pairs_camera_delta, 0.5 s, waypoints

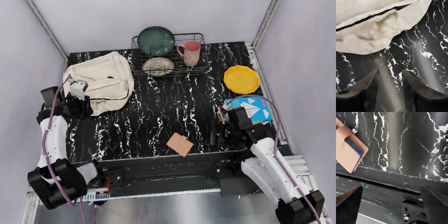R 207 134 895, -37 13 92, 93 14 35, 82. L -358 -10 909, 22 -27 94, 96 24 -16, 33. Camera 932, -2 -48 -88

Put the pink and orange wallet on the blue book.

R: position x=-71 y=+3 z=-9 rotation rx=+15.9 ry=-3.8 rz=-30.6 grip=+6 | L: position x=+0 y=+0 z=+0
